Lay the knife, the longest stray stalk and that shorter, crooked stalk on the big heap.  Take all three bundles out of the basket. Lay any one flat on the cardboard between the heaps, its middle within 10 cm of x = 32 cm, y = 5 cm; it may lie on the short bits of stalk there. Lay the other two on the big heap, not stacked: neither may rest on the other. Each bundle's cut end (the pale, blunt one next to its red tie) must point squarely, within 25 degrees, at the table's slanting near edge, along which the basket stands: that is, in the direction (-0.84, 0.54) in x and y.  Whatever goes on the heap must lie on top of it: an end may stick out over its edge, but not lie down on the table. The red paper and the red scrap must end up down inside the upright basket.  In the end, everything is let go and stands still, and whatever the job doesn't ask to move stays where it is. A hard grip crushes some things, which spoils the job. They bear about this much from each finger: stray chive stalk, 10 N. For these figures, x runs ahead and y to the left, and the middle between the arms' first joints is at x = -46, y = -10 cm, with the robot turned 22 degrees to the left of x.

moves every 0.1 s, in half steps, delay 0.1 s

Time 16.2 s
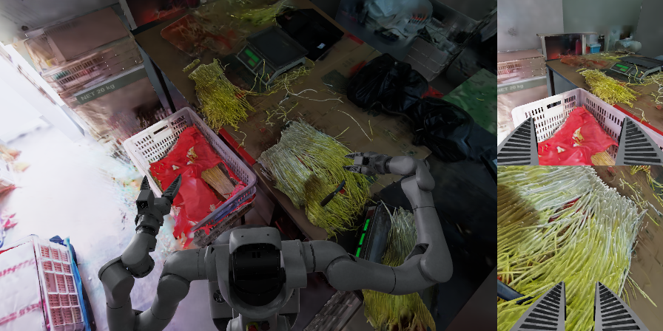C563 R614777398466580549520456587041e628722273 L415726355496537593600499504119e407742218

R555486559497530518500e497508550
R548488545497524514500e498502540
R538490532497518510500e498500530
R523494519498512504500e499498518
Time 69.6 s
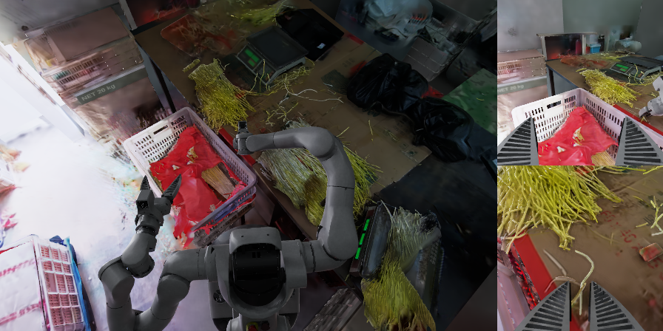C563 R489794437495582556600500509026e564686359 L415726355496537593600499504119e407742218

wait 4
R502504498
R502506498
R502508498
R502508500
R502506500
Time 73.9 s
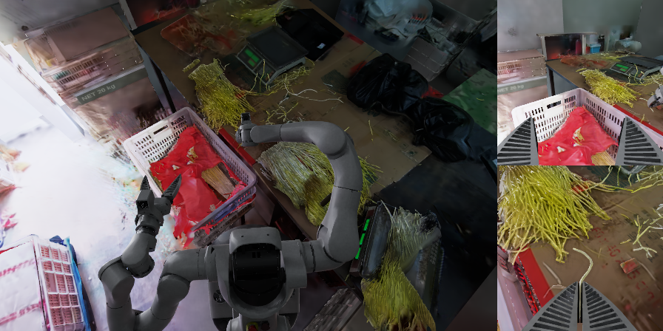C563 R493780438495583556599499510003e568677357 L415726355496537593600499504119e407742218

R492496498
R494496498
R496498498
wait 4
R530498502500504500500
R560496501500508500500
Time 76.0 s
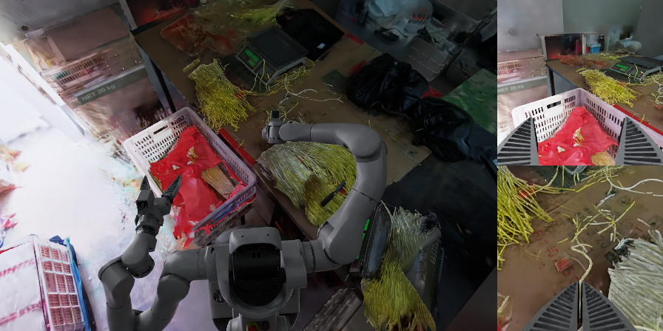C563 R527777438502583556600501495003e591672348 L415726355496537593600499504119e407742218

R582498503500508498500
R552498501
R552500501500506500500
R568506500500506500500
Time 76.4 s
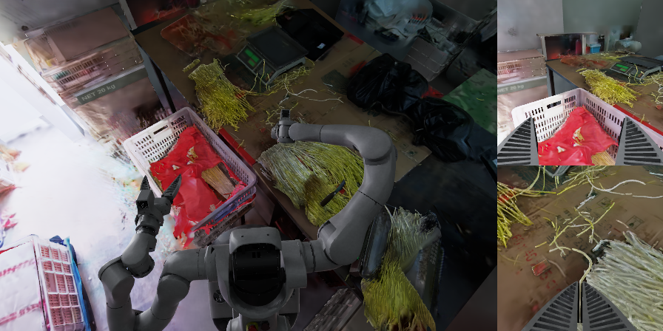C563 R538777438505583556600500491003e597672344 L415726355496537593600499504119e407742218

R568506500500506500500
R562510500500506500500e523492477
R566516500e523494479
R558518503
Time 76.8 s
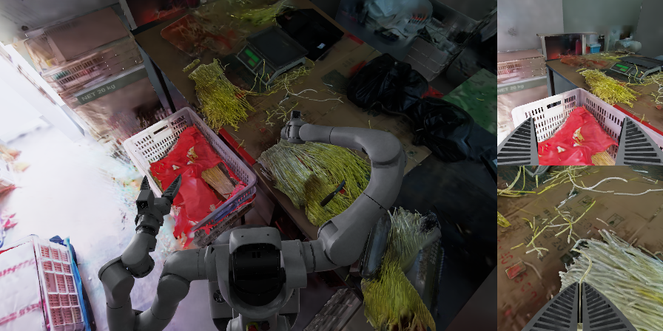C563 R551779438507583555599500487003e602672340 L415726355496537593600499504119e407742218

R548524503
R544532500
R544534498
R528526496498502500518
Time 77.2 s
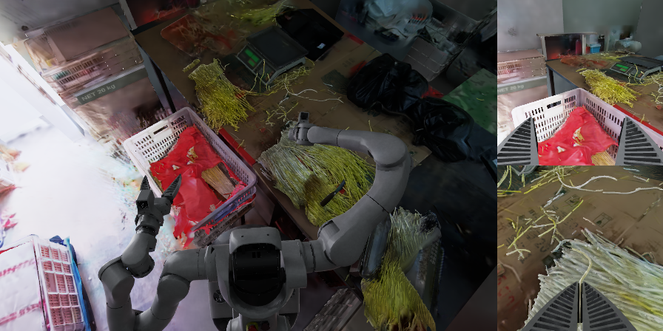C563 R560782439507582556599501487003e606673337 L415726355496537593600499504119e407742218

R514514497498502500518
R506508498500502500511
R504506496
R504506498
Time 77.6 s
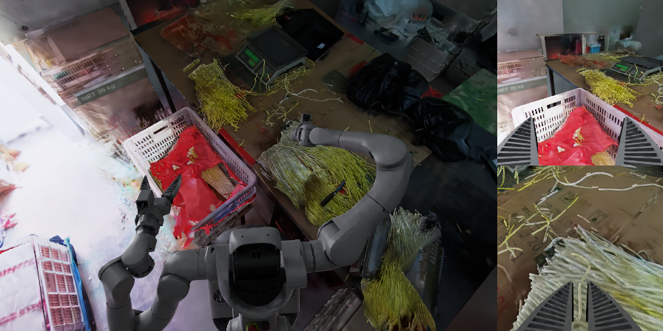C563 R562784439507583556599501486019e607674336 L415726355496537593600499504119e407742218

R506506498
R506504498
R504472496500500498521
R500438492500500498521
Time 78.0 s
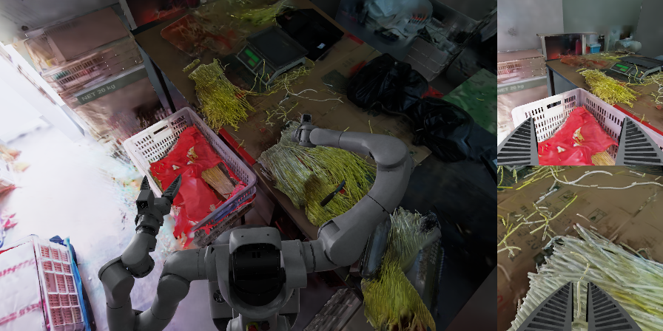C563 R562784438508583556599500485024e607673336 L415726355496537593600499504119e407742218

R497420490500500500532
R494414492500498502522
R492444498500498502512
R494474502
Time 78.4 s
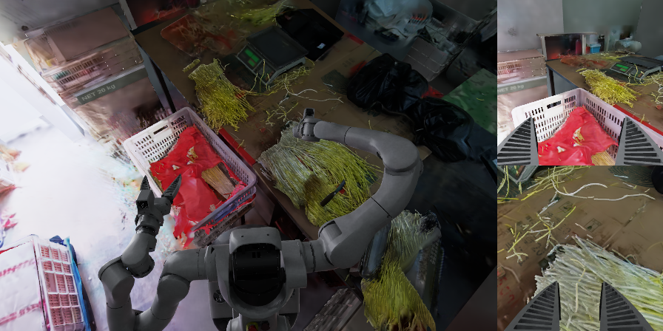C563 R563771436508583555599500485058e608668332 L415726355496537593600499504119e407742218

R498492500
R496494500
R496496500
R496496500
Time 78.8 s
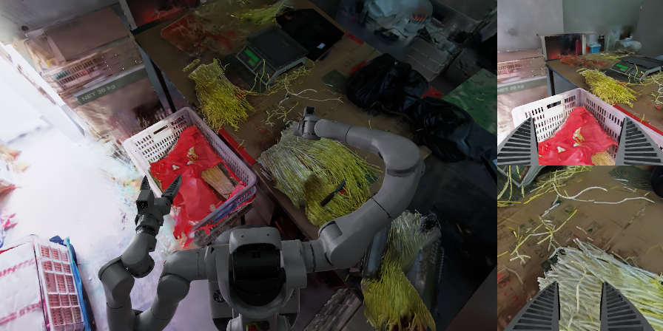C563 R562770437508583555599500485059e609667331 L415726355496537593600499504119e407742218

R496496500
hold
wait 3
L494496504e496500504
L477486511502498496500e485500511
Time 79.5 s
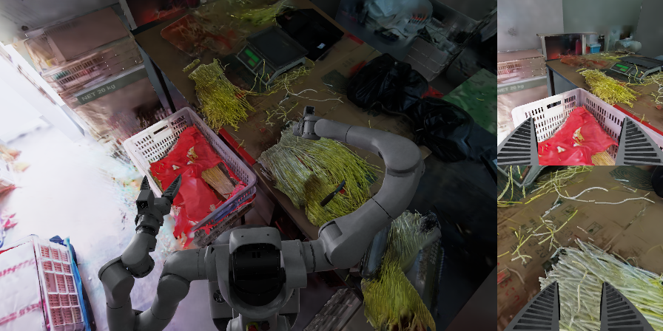C563 R562769437508583555599501486059e609667331 L415726356496537593600499504119e407742218

L451472523506494492500e473500522
L422462538509492490500e460498536
L401462550507490488500e447492547
L384470564505488486500e437484559
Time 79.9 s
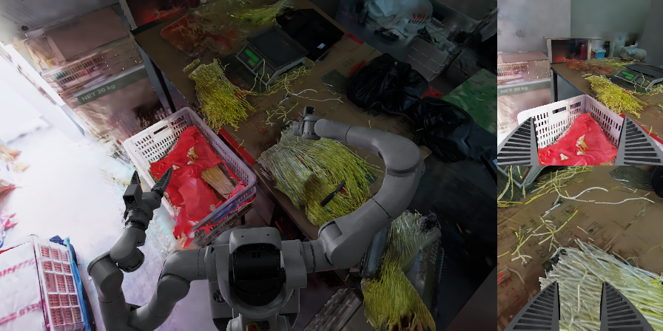C563 R562769437508583555599501486059e609667331 L404721361495534594599493508119e401741223

L366486573501484486500e434480566
L355506580495480486500e434472572
L347528583489476487500e435464578
L341550581482474491500e439456581
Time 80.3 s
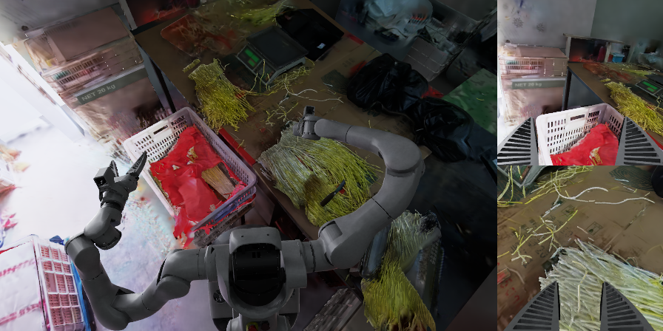C563 R562769437508583555599501486059e609667331 L377723376487538592597484520119e389737236

L336568571478472495500e445450579
L335578555474470501500e454446575
L336582535470468506500e460442572
L341576513469468510500e468442566
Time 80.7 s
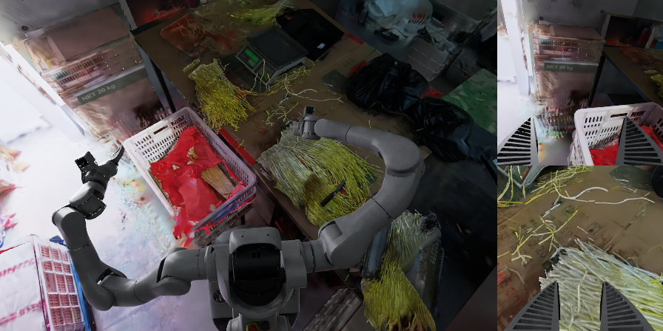C563 R562769437508583555599501486059e609667331 L345740388471554579590487542119e379728251

L348564491471470512500e477446557
L363550476473472513500e483452547
L384534469477476513500e488458539
L412518471483482511500e492468528
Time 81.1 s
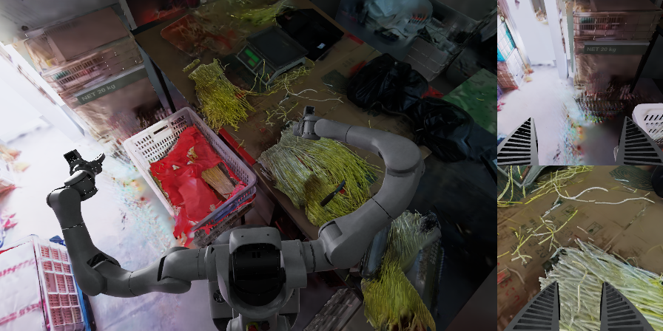C563 R562769437508583555599501486059e609667331 L317755386453566559580504560119e374719261

L445506481492488506500e495480516
L474498491496494502500e498490508
L490496497
hold
